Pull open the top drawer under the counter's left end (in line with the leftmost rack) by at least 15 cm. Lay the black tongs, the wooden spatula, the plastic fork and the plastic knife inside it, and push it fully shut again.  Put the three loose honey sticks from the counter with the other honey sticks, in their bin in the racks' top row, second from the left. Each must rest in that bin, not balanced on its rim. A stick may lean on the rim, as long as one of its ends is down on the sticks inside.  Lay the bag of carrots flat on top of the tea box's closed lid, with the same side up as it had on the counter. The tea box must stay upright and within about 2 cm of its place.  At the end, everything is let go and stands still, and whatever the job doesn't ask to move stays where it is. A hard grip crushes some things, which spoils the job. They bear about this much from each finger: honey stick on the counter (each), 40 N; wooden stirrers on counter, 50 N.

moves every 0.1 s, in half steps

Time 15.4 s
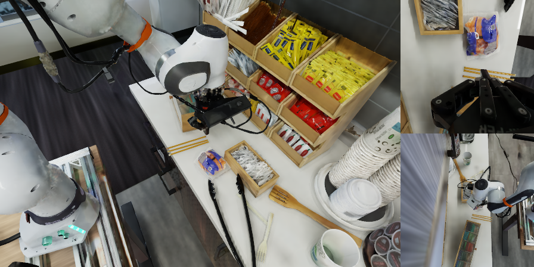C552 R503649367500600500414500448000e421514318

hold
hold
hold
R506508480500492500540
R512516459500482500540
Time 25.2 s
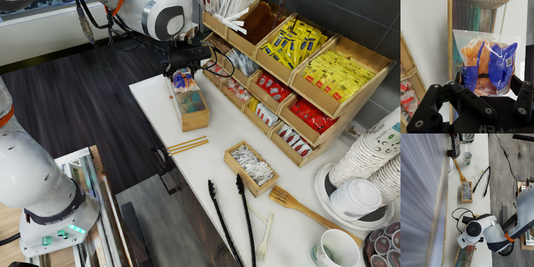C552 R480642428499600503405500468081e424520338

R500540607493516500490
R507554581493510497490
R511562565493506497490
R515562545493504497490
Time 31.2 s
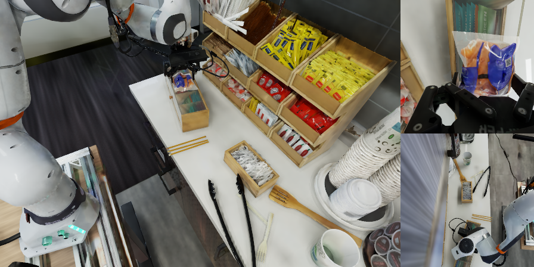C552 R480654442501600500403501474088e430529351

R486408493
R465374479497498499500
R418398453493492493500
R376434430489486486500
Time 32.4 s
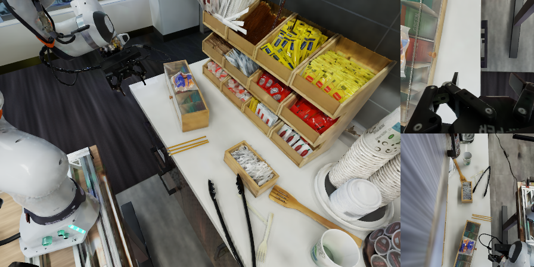C552 R432654423532594490416523451088e410517338

R438584452507502462500
R458602468510508460500
R483576485508508471500
R491600489511512457500
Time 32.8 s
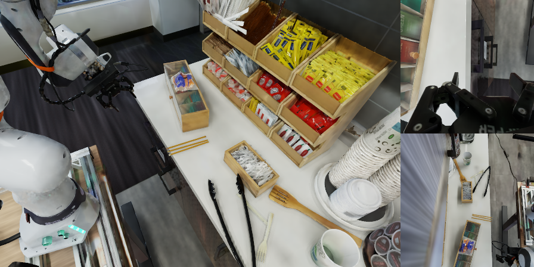C552 R423668418549587494422541453088e408521347

R500616493511514447500
R504634502514516436500
R504634507512514440500
R509624513512514445500
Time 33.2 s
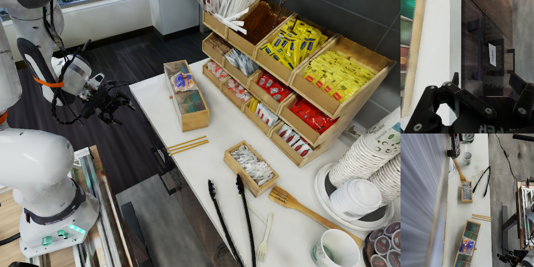C552 R422685416569572496432562460088e403534364

R516596518510512456500
R520568520509508463500
R522534519507506474500
R521508515505504482500
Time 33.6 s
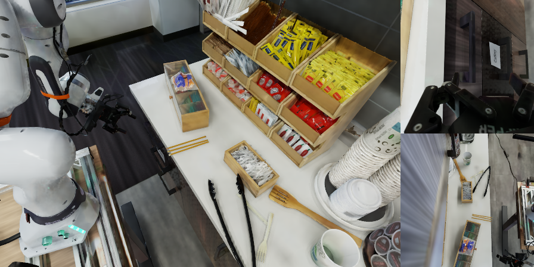C552 R421698417578562495441572465088e397548376

R519492511504502488500
R519484507502502489500
R519482504501502490500
R517482501501502490500
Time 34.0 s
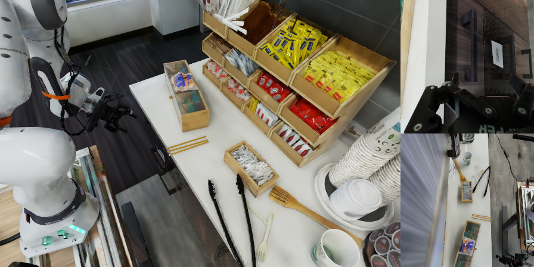C552 R423698418580560495442574466088e397549377

R513486499500500493500
R506492498
R502494496
R501496497
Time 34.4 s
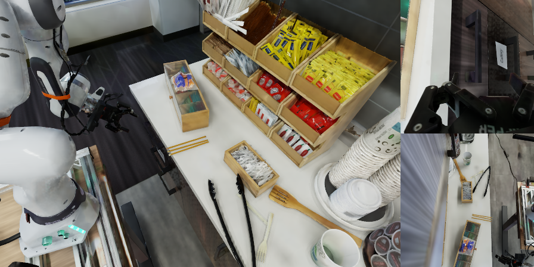C552 R424697419581558496444576466088e396549377

R500498496
R500498496
R500498496
R500498496
R500498496
R500498496
R500498496
R500498496
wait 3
R516510499501502502460
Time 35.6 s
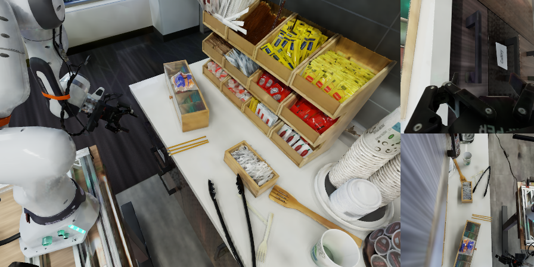C552 R424696418582558495444576466087e396549377

R532524498501502502460
R548538497501502502460
R557552499499500503462
R560564502500498504472
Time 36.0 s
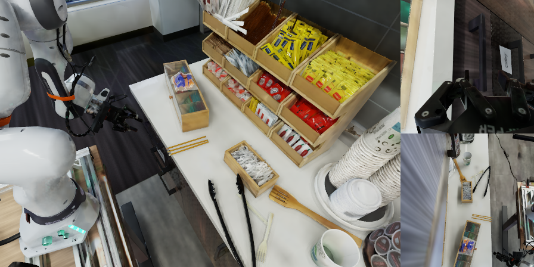C552 R430698417582557494445576467049e397550378

R562570503500496504483
R552568507500496504493
R543564511
R524550515
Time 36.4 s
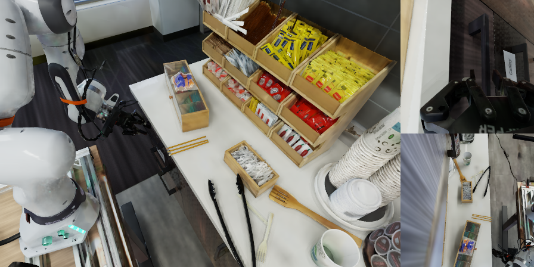C552 R439703415582557493444576466036e400553380

R510540520
R501532521
R500530522502496503500
R500528519502496503500
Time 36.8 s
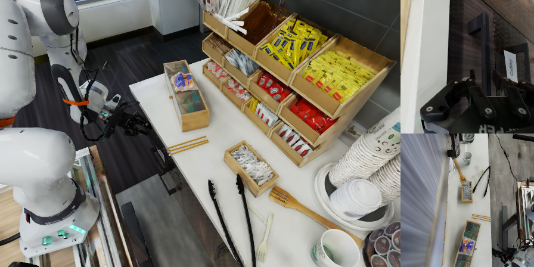C552 R439705415582557493444576466036e401555381

R500528519
R501526513
R503520508
R502512503
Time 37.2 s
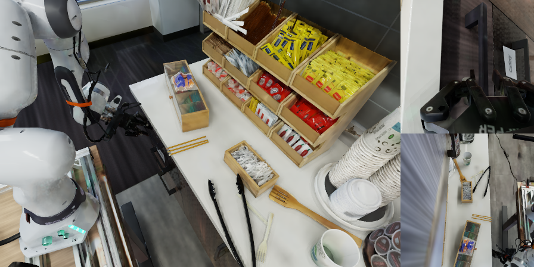C552 R439708417581558495444575466036e401557382

R501504502
hold
R498494501
R497494499
R497494499
R497494499
R497494499
R497494499
R499494498
R499494498
R499494498
R499494498
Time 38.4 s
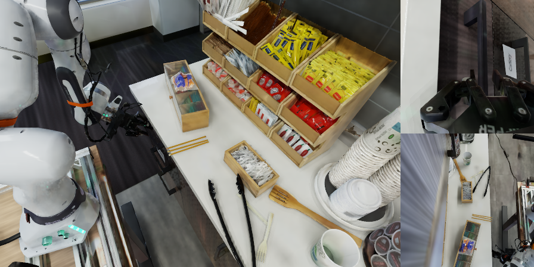C552 R439709418581558495444575466036e401558382

R500496496
R501496494
R501498494
R501498494
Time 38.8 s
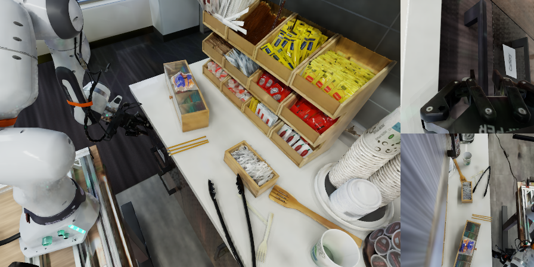C552 R439708418581558495444575466036e401557382

R500498496
R501500497500500500464
R502500499500500500464
R500500500500500500467
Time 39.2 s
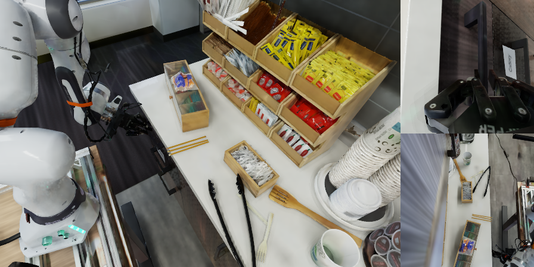C552 R440708417581558495444575466020e401557382

R500500500500500500478
R497506499500500500484
R497506499500500500484
R497506499500500500484
R497506499
R497506499
R497504499
R473506484495500508490
R450506470490500514490
R415506450484502522490
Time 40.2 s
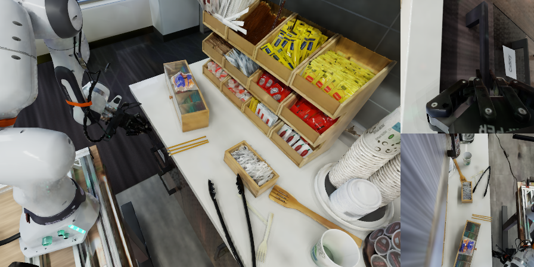C552 R438708416581559495443575466017e401556381

R385506432478502533490
R364506418473504539490
R357506414473502543490
R362506418473504543490
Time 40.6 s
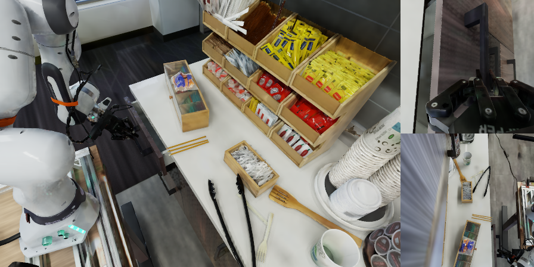C552 R422708407572568487434562459017e401552379

R369504422475502542490
R386504433478504536490
R401502442482504531490
R413502449485504524490
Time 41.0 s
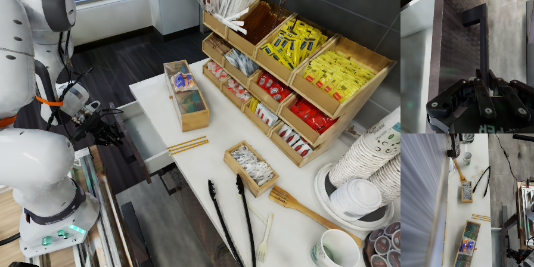C552 R406708397562576479425548454016e402549378

R419502452487502520490
R428500458488502518490
R433500462489502516490
R452500474490502514490
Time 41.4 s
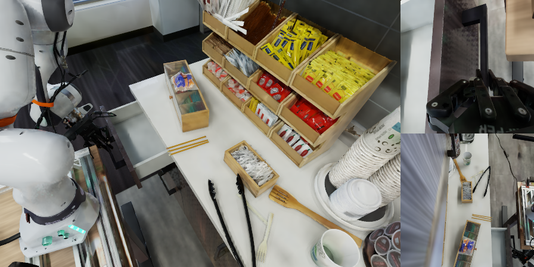C552 R397708391557578476423542452016e401549377

R469500485493502512490
R483500492495502508490
R487500494495504508490
R487500494495504508490
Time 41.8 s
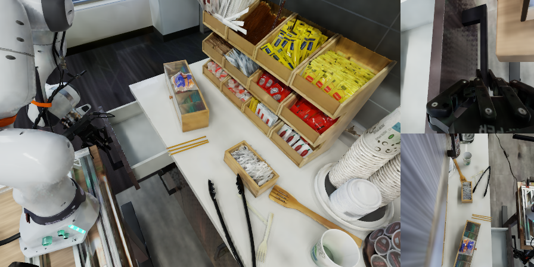C552 R396708391557579475422541452016e401548377

R487500494495504508490
R487500494497502507490
R487500494497502507490
R492500498498502504519
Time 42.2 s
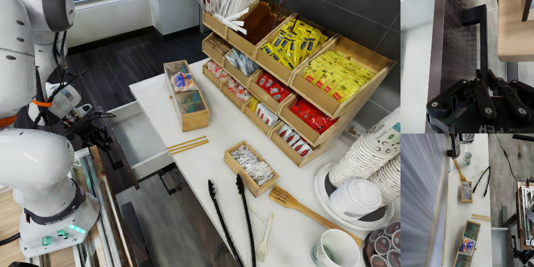C552 R395708391555579474421539452016e401548377

R498500501498502504519
R498500501499502503519
R507498503500500500509
R510498505
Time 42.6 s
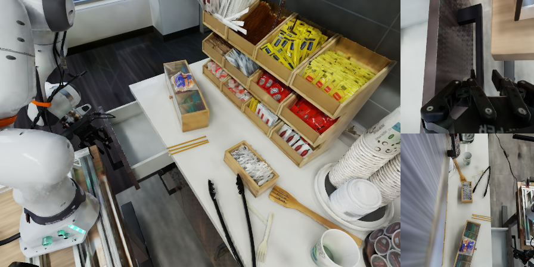C552 R394709390553580474420537452035e401548377

R512496504
R513496506
R513496506
R513496506
R512496507
R509496506
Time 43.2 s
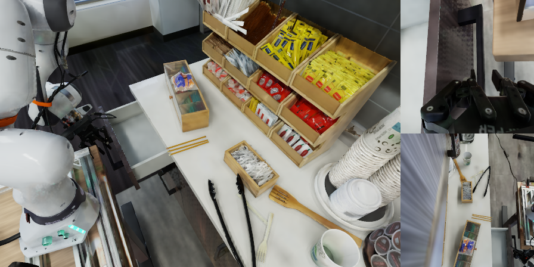C552 R394709390553580473420537453035e402548377

R509496506
R506496506
R506496506
R503496505
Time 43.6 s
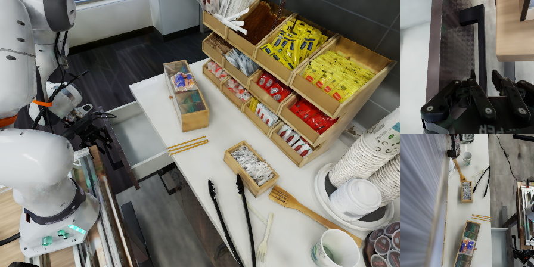C552 R395709390553580473420537453035e402548377

R502498503
hold
hold
hold
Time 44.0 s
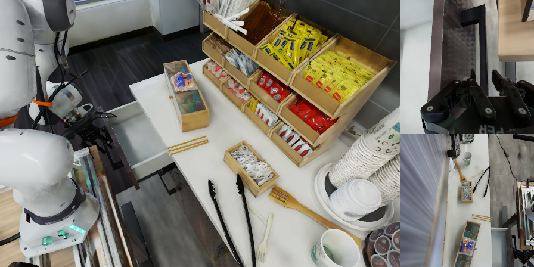C552 R395708390554580473420537452035e402548377

hold
hold
hold
hold
hold
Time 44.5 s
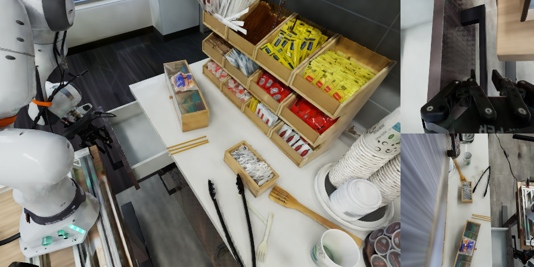C552 R395708391554580474421538452035e401547376

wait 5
R484478508
R469456515
R461418525499500503500
R458388527500500507500
R493356530502496518500
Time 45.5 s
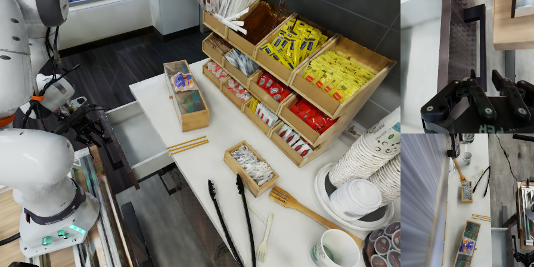C552 R390700396554581476421538451035e401542372

R533338529506490527500
R573326522507488533500
R597324514510486538500
R612332504512486540500
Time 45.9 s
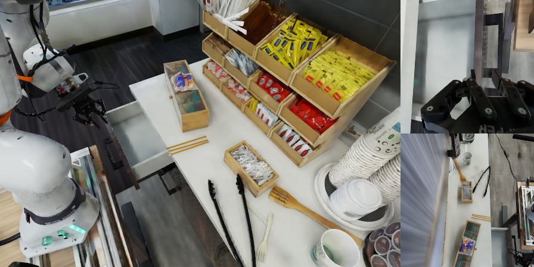C552 R398677404542589480419526447035e406525353

R621342496513484539500
R636364486515482538500
R647382481518482536500
R661410473518482536500
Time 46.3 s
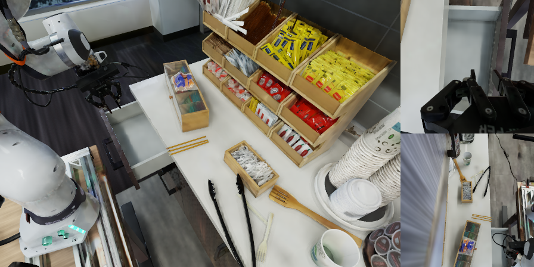C552 R418657405525596487420513442035e404513328

R669430467519482537500
R670450457519482537500
R670462450519482537500
R665474439516486528500
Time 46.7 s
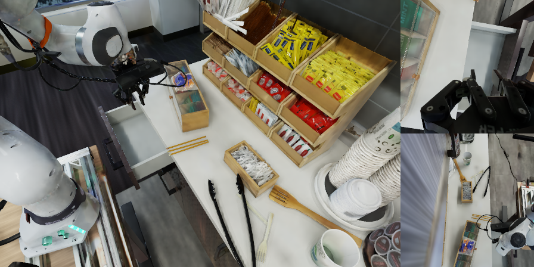C552 R444649399507600495424502435035e404511316

R663480431513488520500
R658486424509490511500
R656486421506492506500
R655490415505494504500
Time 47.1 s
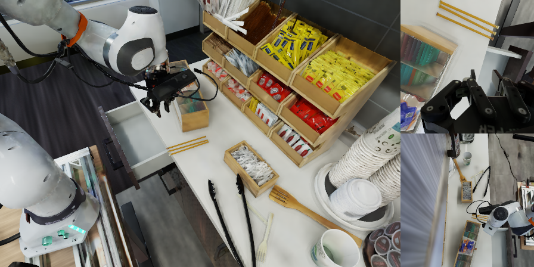C552 R468646387501600499427500431035e408511312

R653494409502494503500
R656500402499494503500
R658504398499492503500
R661508396498492501500
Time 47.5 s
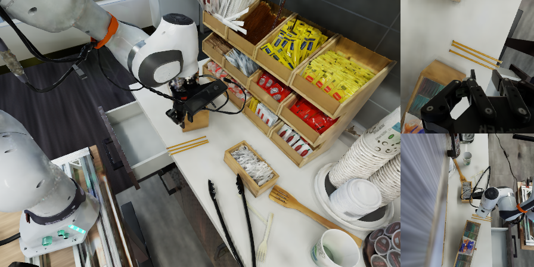C552 R490645372501600501430502429035e412512312

R663510395497492502500
R664510397497494502500
R665510398498494504500
R665512401498494504500
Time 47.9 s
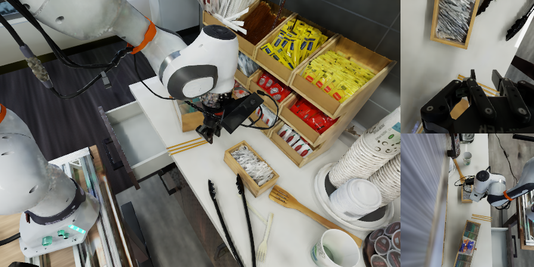C552 R512644356502600500432501426035e421514315

R665514401500494504500
R666516400500494504500
R666516400500494504500
R669516401500494504500
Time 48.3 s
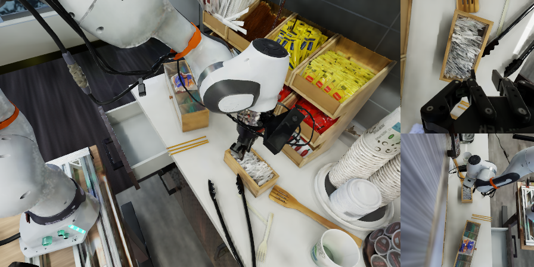C552 R534644340502600500435501424035e433518319

R669518401500494504500
R672518401500494504500
R672520401502494503500
R670538402502494503500
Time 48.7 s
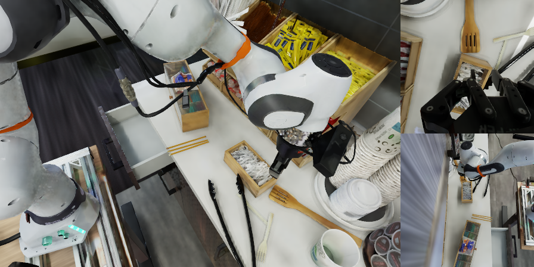C552 R556643324502600498438500422035e448526321

R669554403503492505500
R644598421505494504500
R621636441505496504500
R584654468505498504500
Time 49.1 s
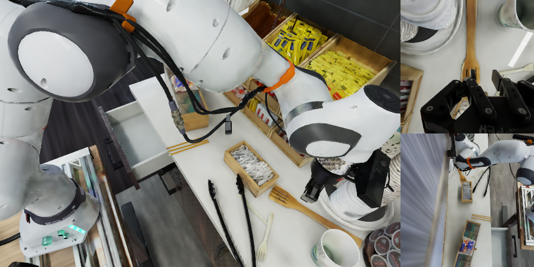C552 R574653311501600497440498420035e463540320

R555656489507500503500
R539626501507500500500e560584475
R531596504508502497500e544564472
R526558500508502497500
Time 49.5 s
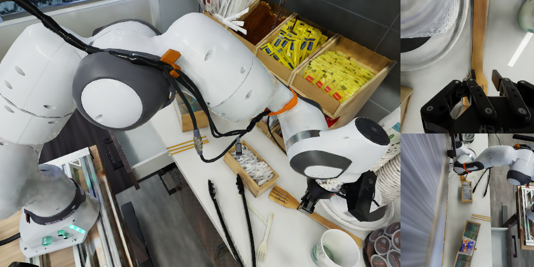C552 R577671312498600498441497419035e472551319

R522530490505504497500
R521514489505504497500
R518512491504504495500
R513514491
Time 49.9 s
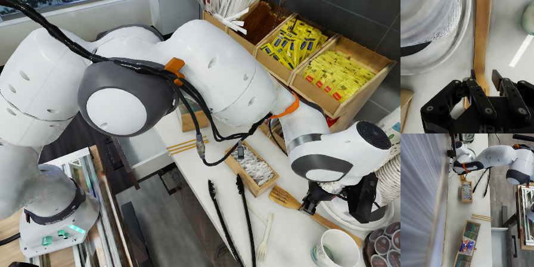C552 R579672312499600499441498419035e473553318

R509516492
R508516490
R506512491
R505508497
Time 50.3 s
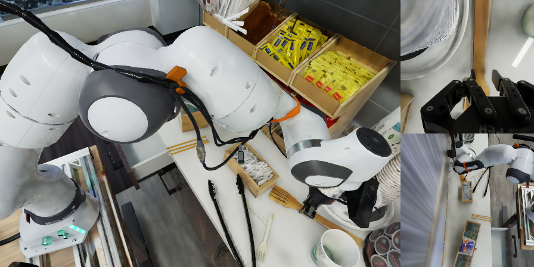C552 R579673310500600500440500420035e473553317

R504502502
R502498503
R500498504
hold
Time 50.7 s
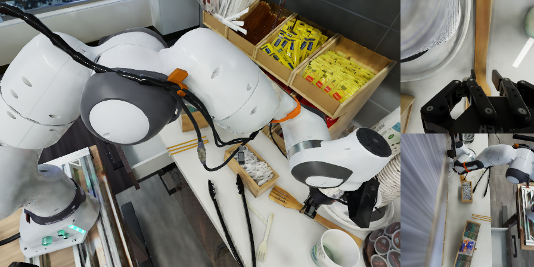C552 R580674311501600500440501420035e474554316

hold
hold
R503500498498500501518
R509502499498500501518
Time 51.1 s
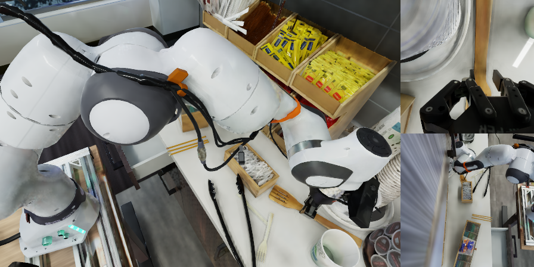C552 R580674310501600500440501420038e474554316

R509502499499500503515
R506508498499500503505
R501514497
R498518497
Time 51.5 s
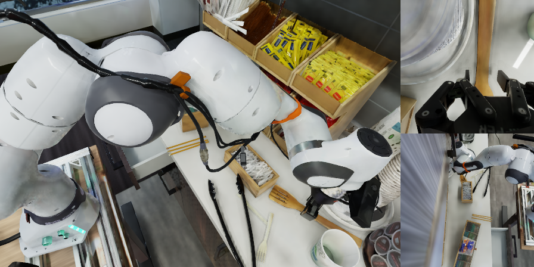C552 R582675311501600500440501420053e475556316

R498520497e507512486
R498520497e508512483
R499520498
R501520497
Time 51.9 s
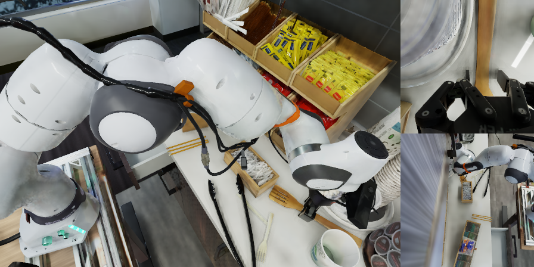C552 R581678310500600499440499420053e475557315

R503520498
R504520500
R504522500
R500500500
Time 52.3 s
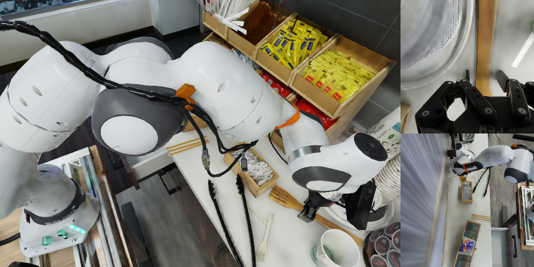C552 R581679310500600499440499420053e476558315

hold
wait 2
R500500500500500500460
R500500500500500500460
R499502498500500500460
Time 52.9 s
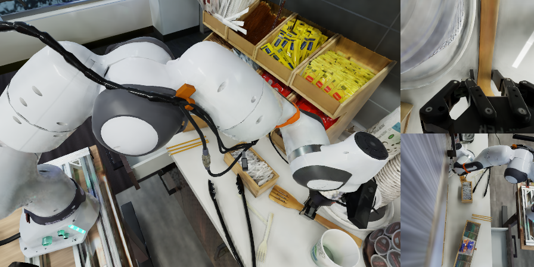C552 R582678311500600500440500420034e476558315

R495504496498500501462
R493506493499500503472
R492506495499500503476
R492506498499500503476
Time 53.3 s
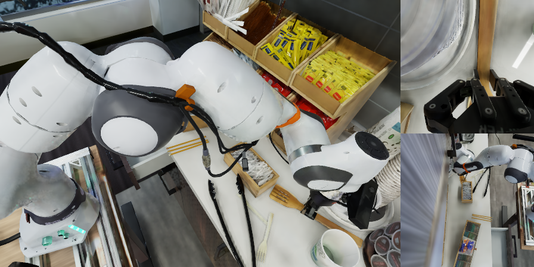C552 R582678311501600499440500420024e476557315

R492506498499500503476
R492506498
R492506498
R492478498
R492450498
R483400504
R474350512
R443328537500504500490
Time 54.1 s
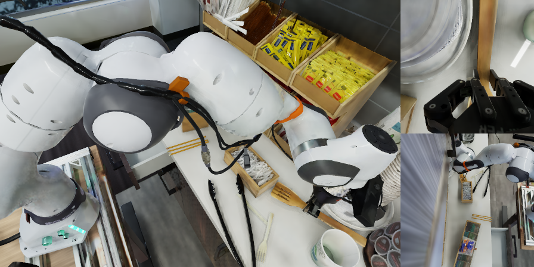C552 R582670310500600499440499420025e473553315

R405328559502506499490
R362370584501510502490
R326412600501512502490
R310450603499514503490
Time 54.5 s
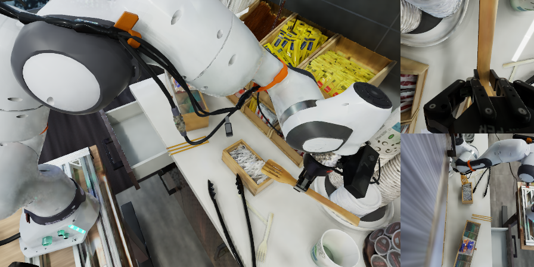C552 R568653322499600499436499423025e461537317

R309470599500516500490
R313478594501516497490
R318476591501516494490
R323472590503516493490
